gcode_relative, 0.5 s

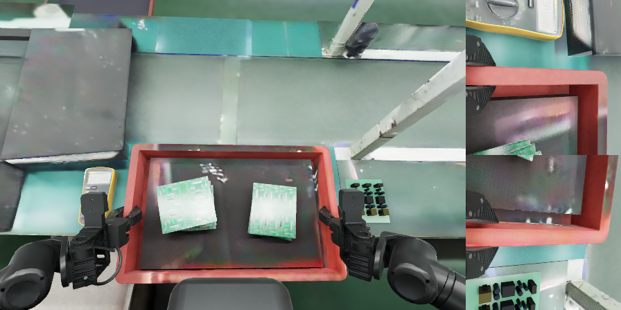R 282 -339 72, 48 -12 -87, 2 -99 15, 31. L 277 267 73, 47 1 -88, 2 -100 0, 25. Camera 165 7 869, 35 -5 -94, 0 -100 5

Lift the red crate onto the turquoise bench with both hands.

T1 G91 G1 X0.2 Y0.0 Z-1.0 A0.0 B0.0 C0.0 S0.0
T2 G91 G1 X1.2 Y0.4 Z0.5 A-0.2 B-0.2 C0.1 S0.0
